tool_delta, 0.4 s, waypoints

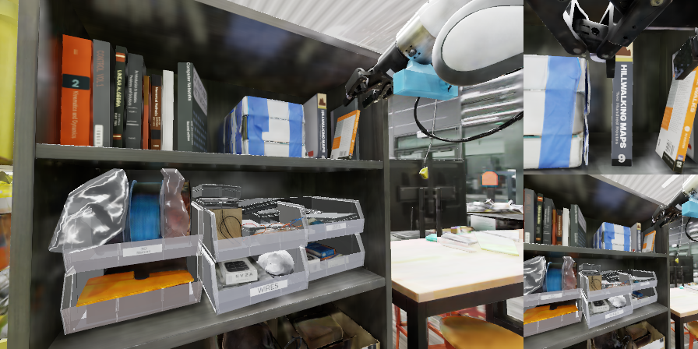R 256 -210 563, -26 29 92, 96 0 27, 58. Camera 446, 0 -3 100, 100 0 0

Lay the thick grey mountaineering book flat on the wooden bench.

R572492630509526498499
